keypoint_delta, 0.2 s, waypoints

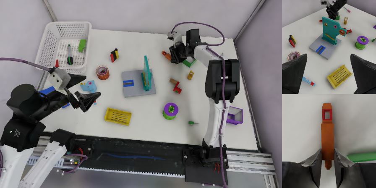R 201 796 644, -44 74 51, 76 0 65, 22. L -172 531 308, 74 8 67, 67 0 -74, 85. Camera 829, 1 89 46, 100 -1 0

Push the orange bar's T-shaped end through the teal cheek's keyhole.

R501469496513497515480497487 L500500500
